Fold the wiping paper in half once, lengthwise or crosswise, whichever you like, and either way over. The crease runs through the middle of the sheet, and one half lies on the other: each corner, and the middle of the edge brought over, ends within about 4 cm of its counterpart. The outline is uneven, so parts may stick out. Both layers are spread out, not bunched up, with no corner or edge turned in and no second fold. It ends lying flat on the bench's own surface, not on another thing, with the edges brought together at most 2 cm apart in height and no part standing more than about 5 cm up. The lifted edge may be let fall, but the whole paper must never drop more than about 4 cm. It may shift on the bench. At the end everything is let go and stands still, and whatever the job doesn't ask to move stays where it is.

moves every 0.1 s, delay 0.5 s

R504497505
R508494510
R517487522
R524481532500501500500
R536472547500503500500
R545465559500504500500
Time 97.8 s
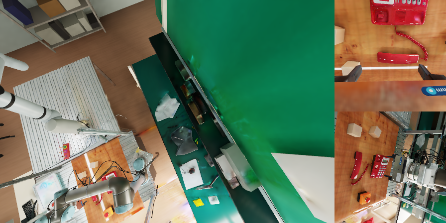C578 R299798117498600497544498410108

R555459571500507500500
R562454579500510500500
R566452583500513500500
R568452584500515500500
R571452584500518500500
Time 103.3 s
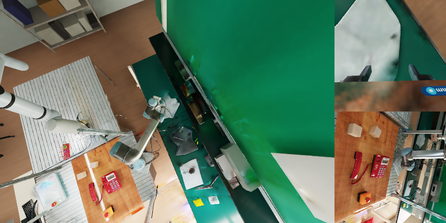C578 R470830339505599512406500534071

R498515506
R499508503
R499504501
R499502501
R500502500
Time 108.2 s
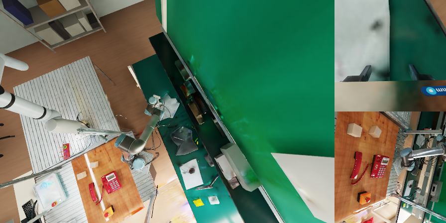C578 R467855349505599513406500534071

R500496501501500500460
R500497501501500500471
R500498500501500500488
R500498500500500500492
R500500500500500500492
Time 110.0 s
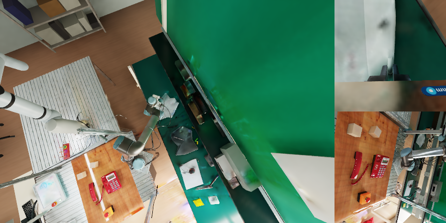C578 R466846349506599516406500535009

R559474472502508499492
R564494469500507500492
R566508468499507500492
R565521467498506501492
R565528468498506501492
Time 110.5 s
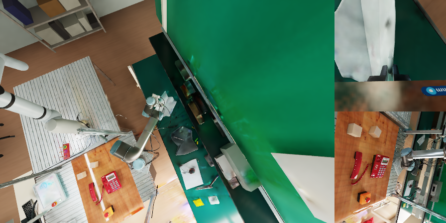C578 R471827347510597521409500541009

R562537469497506502492
R560546470496506503492
R552551473495505503492
R545555477495504503492
R535553482495503503492
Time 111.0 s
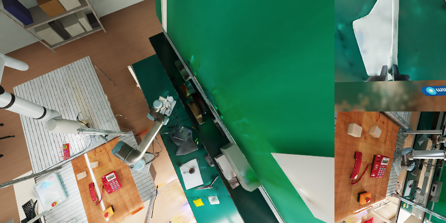C578 R490824338512597521412501548009

R526551486495502503492
R518542490496502502492
R513535493497501502492
R508524496
R505516497
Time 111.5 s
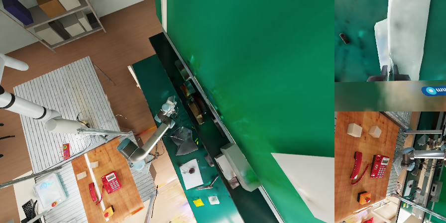C578 R506837330511598517415500553009

R502510499
R501506499
R500504500
R500503500
R500503500
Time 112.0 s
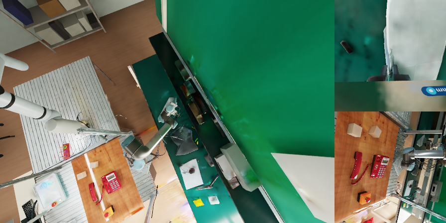C578 R512848327509599513416500554009

R500502500
hold
hold
hold
hold
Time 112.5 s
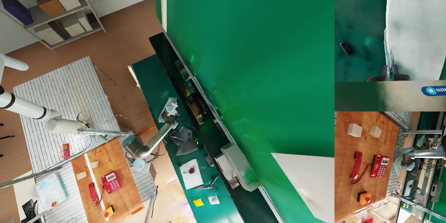C578 R512850326508599513416500554009

R500499500500500500524
R500499500500500500524
R500499500500500500520
hold
hold
hold
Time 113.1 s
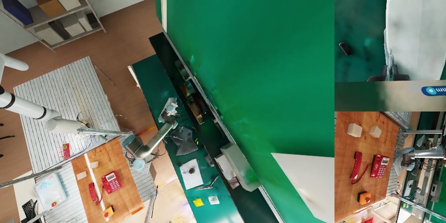C578 R512850326508599512416500554010

hold
R500493499
R500487499
R499474496
R499462494
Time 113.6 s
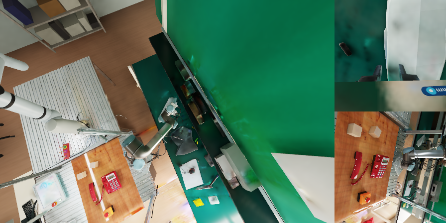C578 R512850326508599512416500554031

R498449482500500500538
R499440470500500500538
R500440450500500500527
R501442433500500500508
R502453418
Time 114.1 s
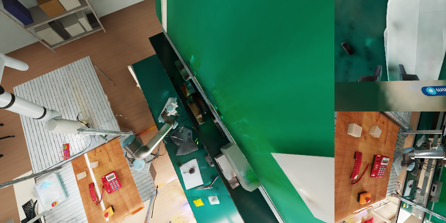C578 R512848326508599512416500554031

R502463409
R503474406
R503481405
R503487414
R503491423
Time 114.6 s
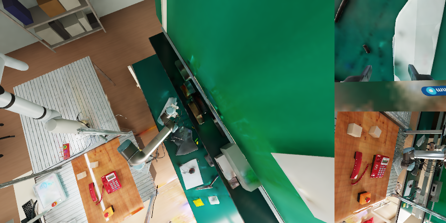C578 R512831315508599512416500554069

R502495440
R501497454
R500499470
R500500482
R500500490
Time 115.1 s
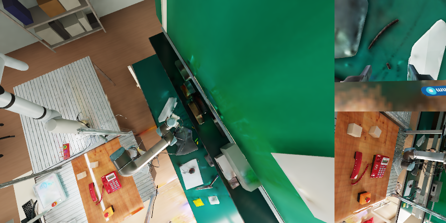C578 R513822288508599512416500554069

R500500495
R500500498
hold
hold
hold
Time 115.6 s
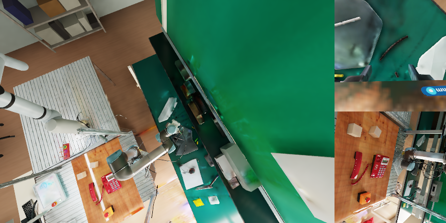C578 R514821275508599512416500554069

hold
hold
hold
hold
hold
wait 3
